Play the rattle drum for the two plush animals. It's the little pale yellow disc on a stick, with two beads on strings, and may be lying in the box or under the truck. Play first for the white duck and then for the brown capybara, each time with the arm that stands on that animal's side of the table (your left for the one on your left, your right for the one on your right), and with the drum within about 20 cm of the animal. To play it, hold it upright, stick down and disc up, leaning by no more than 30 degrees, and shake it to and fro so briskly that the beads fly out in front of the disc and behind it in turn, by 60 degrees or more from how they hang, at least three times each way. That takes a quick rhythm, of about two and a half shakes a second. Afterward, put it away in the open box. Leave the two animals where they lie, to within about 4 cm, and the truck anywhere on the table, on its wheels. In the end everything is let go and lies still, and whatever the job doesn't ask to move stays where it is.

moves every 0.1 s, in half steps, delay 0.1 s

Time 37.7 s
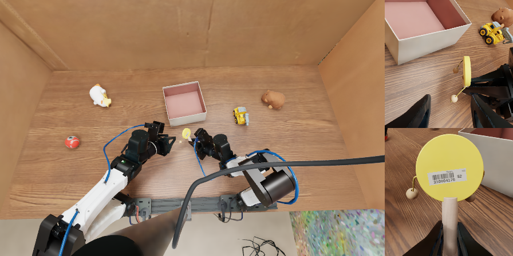C568 R495709318424545547557513581013 L478690315559556558581456461040

R476478504506490506490 L515476505502504495500
R478480504506492504490 L515478505502504495500
R478480504506492504490 L512482504502504495500
R478480504506492504490 L509488501
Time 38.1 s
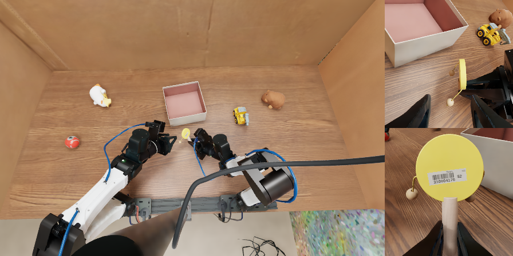C568 R494708318423544546556512582013 L479688316560555558580455459040

R484484504504494505490 L507492502
R489490500 L505492502
R495496498 L503494501
hold
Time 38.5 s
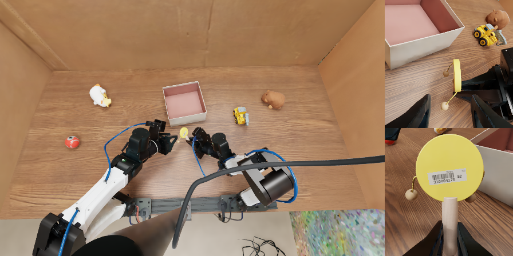C568 R492706318421542545554512584013 L480687316562554557579455458040

hold
hold
hold
L508504512
L515508524500498500500
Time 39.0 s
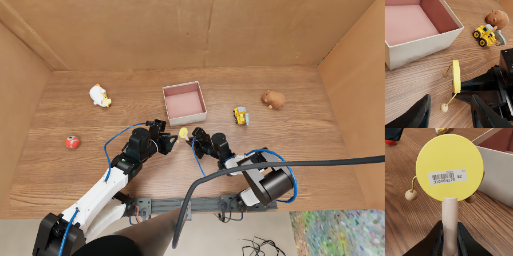C568 R492706318421542545553512584013 L480687317562553558578454458040

L525516534
L527520533496494501500
L521518529496492501500
L513518525496492501500
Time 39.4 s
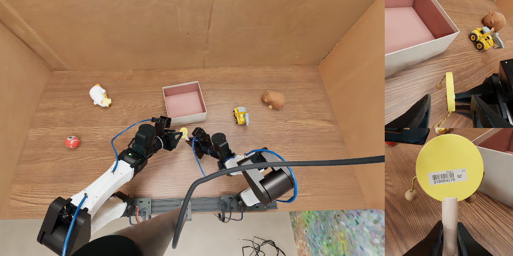C568 R492706318421542545553511584013 L486688320564553556577453457040

L509516524497490503500
L507514521499492503500
L504512518499492503500
L501514510499492503500
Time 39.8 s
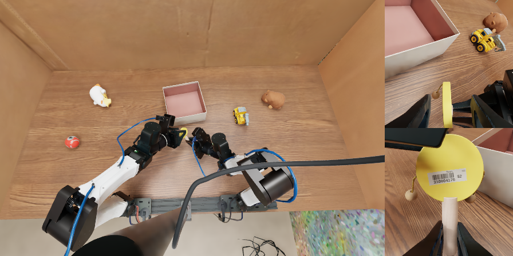C568 R492706318421542545553511584013 L489690323563553556577452458040

L504514505499492504500
L504516501499494504500
L503520501498494505500
L495518504498492505500
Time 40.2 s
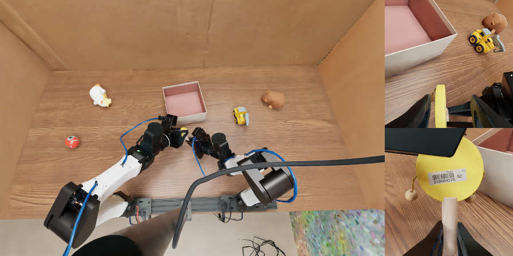C568 R492706318421542545553511584013 L491690323563553556577452458040

L492516503498492505500
L489512506499494503500
L491512505499494503500
L489514504499494504500
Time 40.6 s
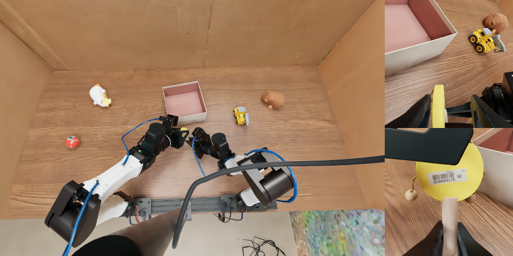C568 R492706318421542545553511584013 L492691323563553557577452459040

L488516502498494505500
L490514501498496505500
L492514501
L493512498
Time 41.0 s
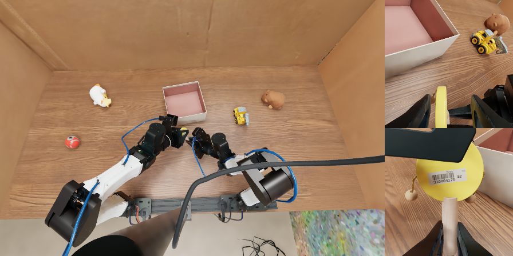C568 R492706318421542545553511584013 L491691324562553558579453460040

L495510498
L495508498
L497508497
L497506497
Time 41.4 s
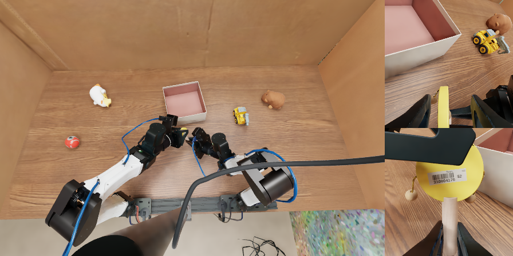C568 R492706318421542545553511584013 L491692324561554558579453460040

L499506496
L499504496
L499504496
L499504498
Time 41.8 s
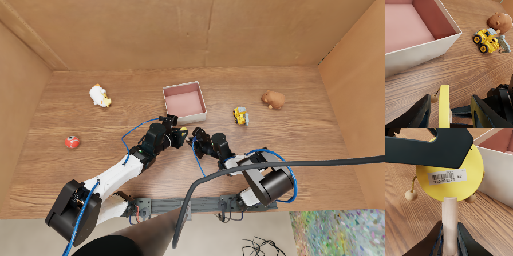C568 R492706318421542545553511584013 L491692324561554558579453461040

hold
hold
hold
L500500500500500500461
L500500500500500500461
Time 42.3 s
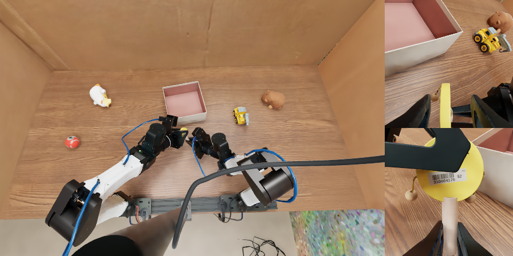C568 R492706318421542545553511584013 L491693324560555558580453461015

L502500499500500500486
L504498499501502497494
L504496499501502497494
L504498499502502499494
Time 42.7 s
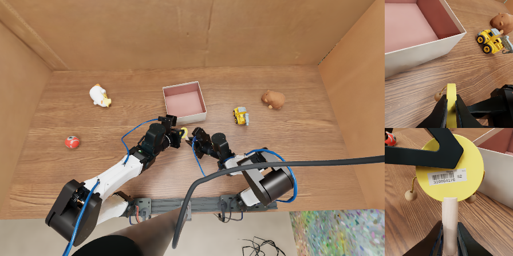C568 R492706318421541545553511584013 L490693324559555559580454462007

R500500500499500498527 L504498499
R500500500499500498527 L503498497
R500500500500500500519 L504498499
R499496503 L504498499
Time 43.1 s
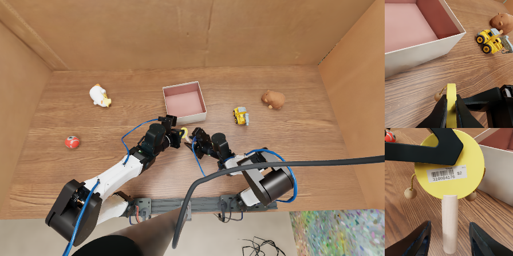C568 R492706318421542545554512584038 L490693324560555559580454462008

R499496503 L502496499
R499496503
R514488493
R531482485
R549472470
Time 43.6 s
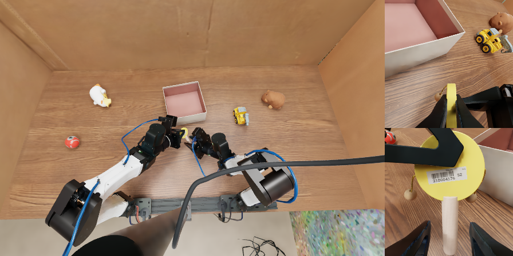C568 R493705318421542545554512583038 L490693324560555559580454462008

R561474457
R553478453502494499500 L484498502501496502493
R544480457503490501500 L467496503502490506493
R530490464502490499500 L442496504505482509493
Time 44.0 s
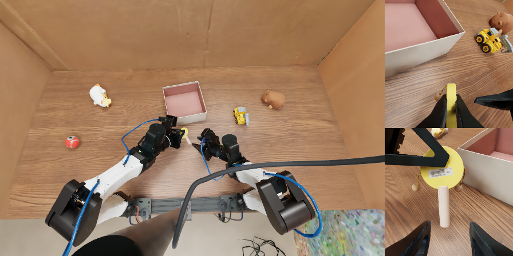C568 R502700315423542547557512582038 L490693323560555558580454462008

R520496467502490499500 L421494509508474512493
R510504473500490500500 L404494517508468516493
R506510476500492500500 L401498521509464518493
R503514480497494499500 L400496523509462520493
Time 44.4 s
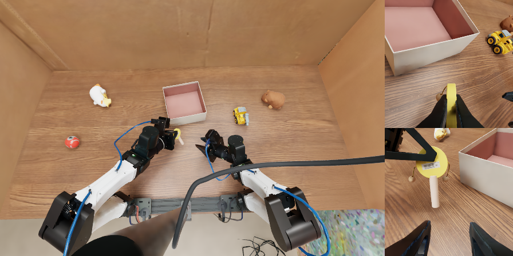C568 R505697313421541547555511583038 L479693323550557566586460469008

R503516480497494499500 L397498522507462521493
R504514482 L396498524508462523493
R504514482 L396498524510462522493
R502510487 L396500524508462523493
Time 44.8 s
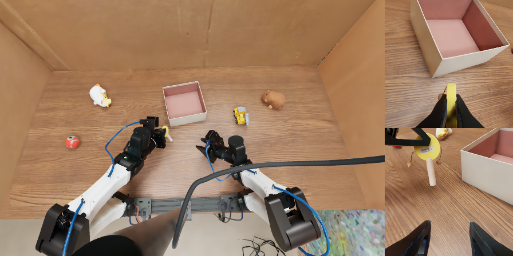C568 R505698311421541545554511584038 L466692327533558575593469482008

R501504491 L394502525507464521493
R502504495 L394500525507464521493
L398500524507466521493
L401494525509468520493
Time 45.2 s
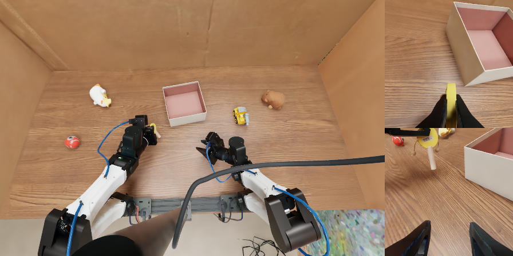C568 R506699310420541544553511584038 L453693330518558579597476495008

L401496525509470520493
L400500523507470519493
L400508523505472520493
L401510521504474518493
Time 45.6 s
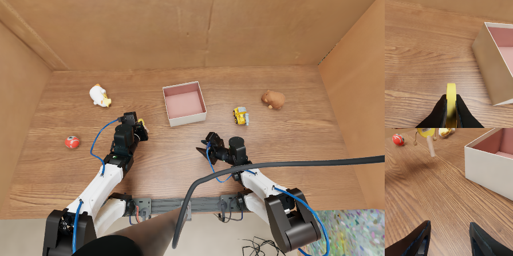C568 R506699310420541544552511584038 L438691336501553585598485509008

L402512518502474518493
L404510517502474518493
L404510517504476516493
L404510515505476515493
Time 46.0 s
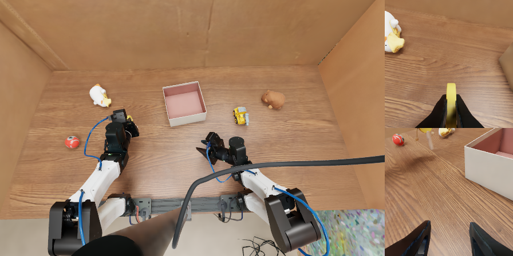C568 R506699310420541544552511584038 L424692340487549586598491519008

L405512513504476516493
L408514510503478514493
L407514508503478514493
L412512508505478513493
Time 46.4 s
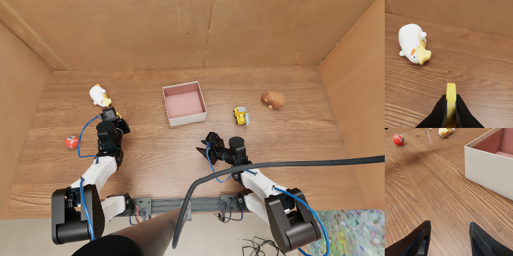C568 R506699310420541544552511584038 L410692344475542587595496530008

L424512506505480513493
L433512503504482511493
L453510498500486506493
L456512495500486506493
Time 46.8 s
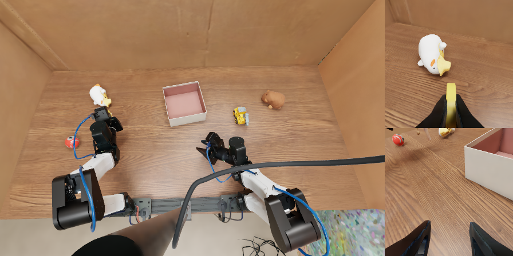C568 R506699310420541544552511584038 L401693346467537587594500535008

L457506498502486506493
L456510497500486506493
L458510496499486504493
L461506497502486506493
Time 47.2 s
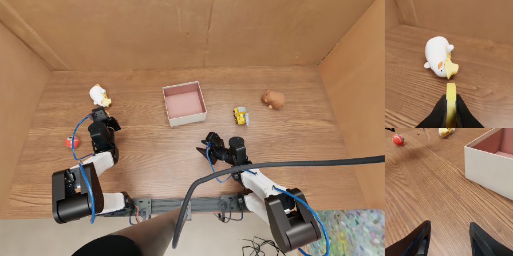C568 R506699310420541544552511584038 L398694346464534587593501538008

L461504497502486506493
L461506497502486506493
L460506495501488504493
L468506494499488503493
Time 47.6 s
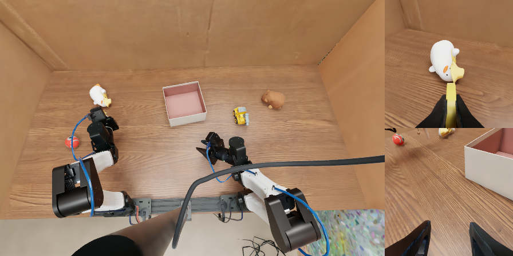C568 R506699310420541544552511584038 L395694347461531587592502540008

L475504494499490503493
L480500497499492503493
L480502497498492501493
L479502495500492500493
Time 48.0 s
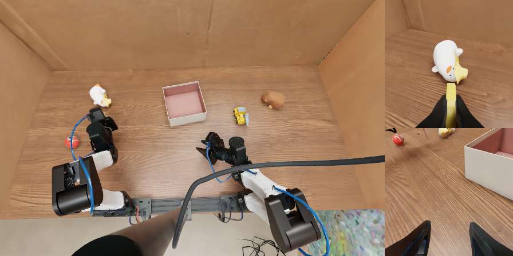C568 R506699310420541544552511584038 L394694347461531586591503541008

L480502497500492500493
L482502498500492500493
L489498498
L492494501
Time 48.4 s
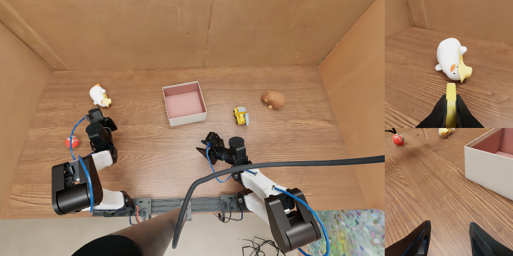C568 R506699310420541544552511584038 L392695346458532585590504543008

L494494502
L497494503
L499494503
L499494504
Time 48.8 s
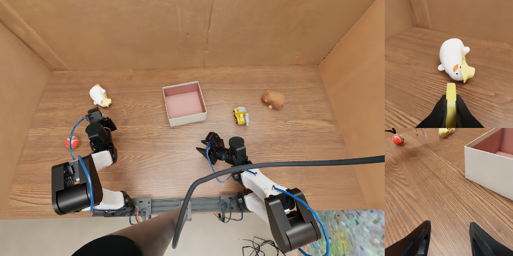C568 R506699310420541544552511584038 L392695346457532584590504544008

L499494504
L499494504
L501496502
hold
hold
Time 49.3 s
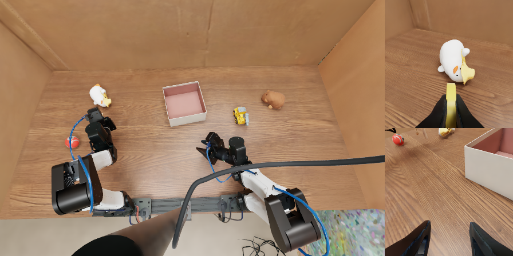C568 R506699310420541544552511584038 L391695346457532585590504544008

L475500490501518496493
L450500478504534492493
L494498496501518497493
L566498525498500505493
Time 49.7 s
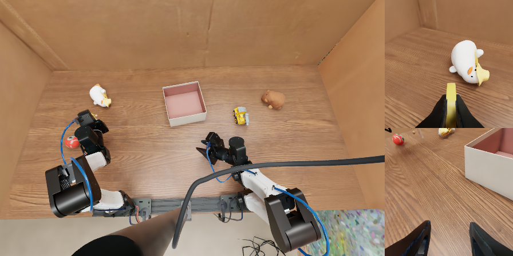C568 R506699310420541544552511584038 L381694342458532585589500545008

L552500520499514503493
L478500487501522497493
L481500488500508500493
L550500516499502503493
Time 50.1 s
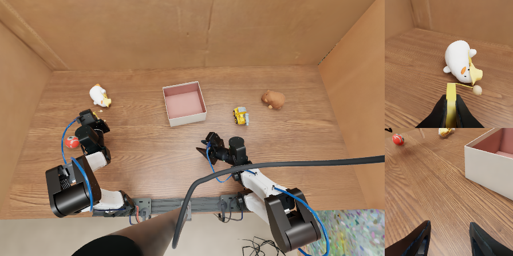C568 R506699310420541544552511584038 L382694343460531586591500543008

L598502537496492506493
L533500509499502503493
L458500479501514497493
L476502487500500500493
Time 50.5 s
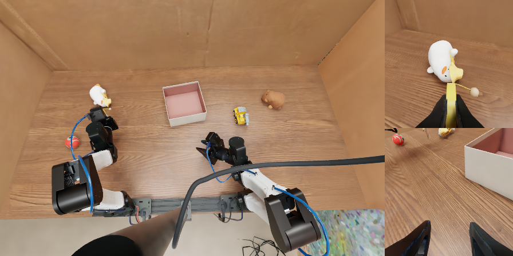C568 R506699310420541544552511584038 L392694347463531587592501539008

L548502515498490505493
L545502514499504503493
L473502484499510498493
L423502464501518496493
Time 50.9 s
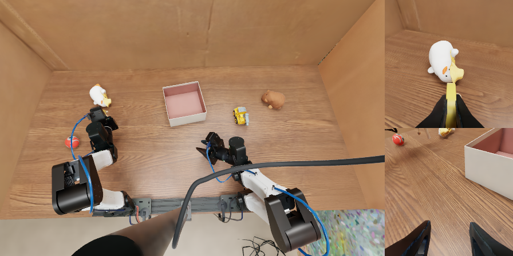C568 R506699310420541544552511584038 L390694346461531586591501541008

L488502490500508500493
L563500522498494505493
L547502517499510503493
L478502485501520497493
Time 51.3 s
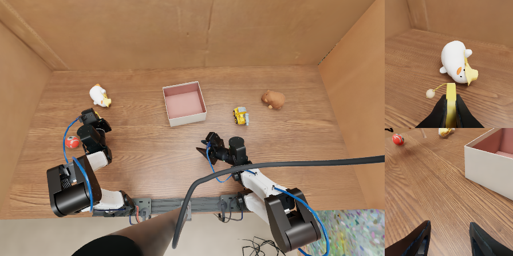C568 R506699310420541544552511584038 L391694347464531588593501538008

L480502486500502500493
L548502515496490506493
L597496521499506504493
L583490496504516501493
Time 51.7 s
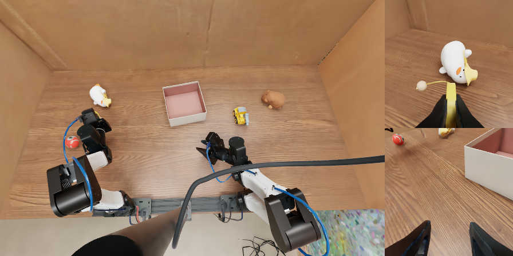C568 R506699310420541544552511584038 L393694348464531588593502537008

L570484475509526497493
L584484472511538494493
L600490477511550494493
L611492477510556492493
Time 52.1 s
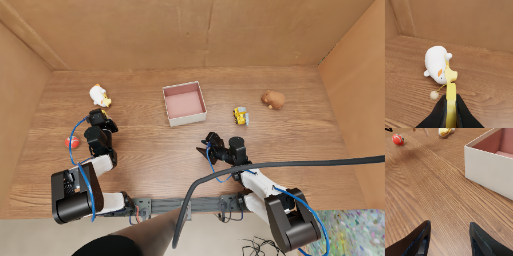C568 R506699310420541544552511584038 L400690345473525593596499528008

L616494475508560493493
L620490474511562494493
L622488473511562494493
L623492471507562495493
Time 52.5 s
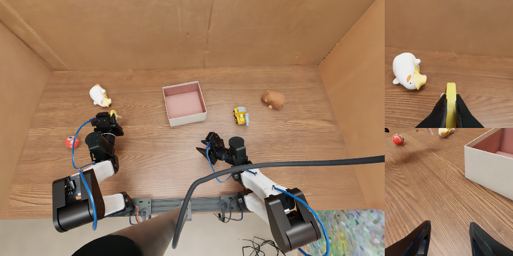C568 R506699310420541544552511584038 L412687343495519598600495506008

L623492469506562494493
L619488466509562495493
L617490464506562494493
L618492462504564494493
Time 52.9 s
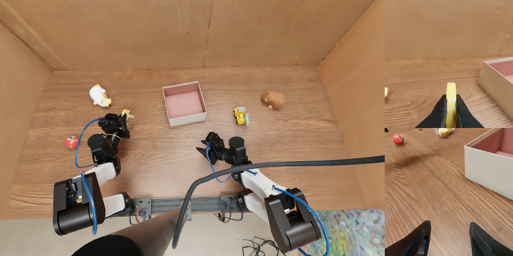C568 R506699310420541544552511584038 L428683341525513596597493476008

R494496508500492500540 L617490460504564494493
R488494515501484497540 L616486461506562494493
R479480529506468498522 L612486462506562494493
R470458541515456501500 L609488465504562494493
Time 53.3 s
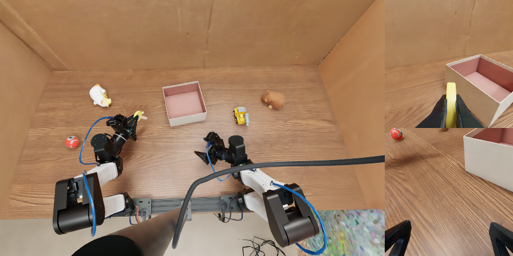C568 R506702311421546540551514585078 L442680338547508588588493453008

R461450546520446503500 L607488468503562497493
R456450543523442505500 L607484468505560496493
R454450544525440506500 L605484467506560498493
R454450544526440508500 L602488465506558498493
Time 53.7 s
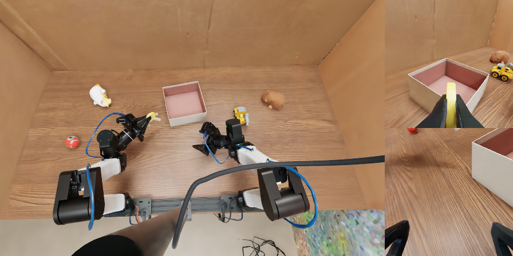C568 R502700319415548522532515593081 L457678335570504572572493431008

R460450544529442509500 L600488466506558498493
R467450544531442510500 L598492465506558498493
R475456530530458513500 L568498471502542499493
R479458531533460516500 L562502471502536499493
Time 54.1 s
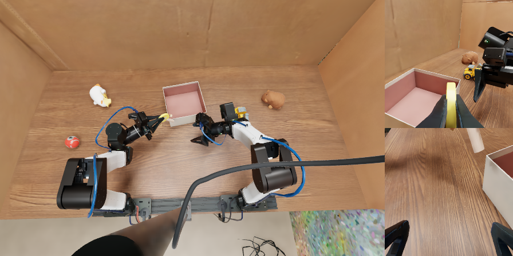C568 R497696326413549498505512599081 L472675332587500549549496413008

R483460523524462513500 L561500474503534501493
R484464531524464513500 L563502475503534501493
R484468527526474514500 L545502477503526501493
R481474519524478513500 L539506480501522502493
